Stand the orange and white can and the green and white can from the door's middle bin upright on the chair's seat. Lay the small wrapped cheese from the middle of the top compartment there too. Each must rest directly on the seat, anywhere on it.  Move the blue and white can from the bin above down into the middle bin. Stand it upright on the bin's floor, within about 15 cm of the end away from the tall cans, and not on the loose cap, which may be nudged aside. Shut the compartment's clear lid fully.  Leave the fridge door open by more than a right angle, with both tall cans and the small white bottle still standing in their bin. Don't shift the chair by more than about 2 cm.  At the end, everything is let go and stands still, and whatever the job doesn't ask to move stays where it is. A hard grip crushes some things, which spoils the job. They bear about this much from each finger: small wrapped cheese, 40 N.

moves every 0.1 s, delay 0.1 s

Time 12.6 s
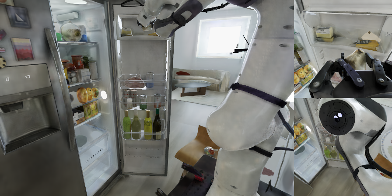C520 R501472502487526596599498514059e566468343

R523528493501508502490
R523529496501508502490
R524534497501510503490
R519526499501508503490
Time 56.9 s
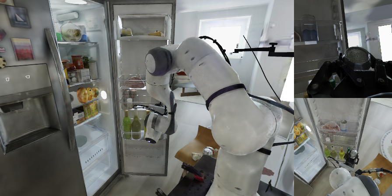C520 R538598502536465586593510466067e525513392

R525512496493506507490
R529517496491507508490
R522509496494505507490
R523510497493506506490
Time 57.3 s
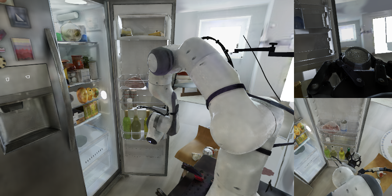C520 R546607501543476587590511458067e527513394

R525512497492507506490
R528517497491508506490
R522509499494506504490
R523510500493506504490
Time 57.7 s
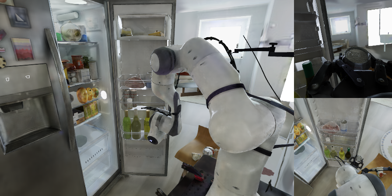C520 R554616499550487585586512451067e530514396

R525514500492507504490
R528519500491508505490
R522512502494506504490
R523514504493506504490
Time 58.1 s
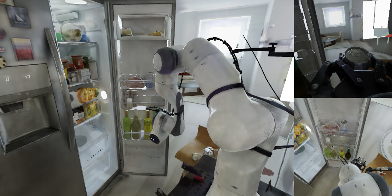C520 R562625497556499583582509444067e534514398

R524517504492507504490
R527523504491508504490
R521516506494507503490
R522519506494506503490
